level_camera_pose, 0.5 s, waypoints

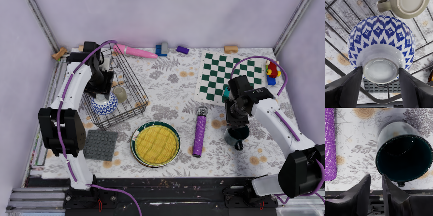R 279 852 415, -1 97 26, 100 1 -1, 19. L -240 831 540, 4 96 26, 99 0 -15, 51. Camera 979, 1 87 50, 100 -1 0
R570713354499597526600501499019 L440708385504596526599500485051

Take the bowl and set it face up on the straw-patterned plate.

R570711353500597525600500499019 L439705384502597525599501485009
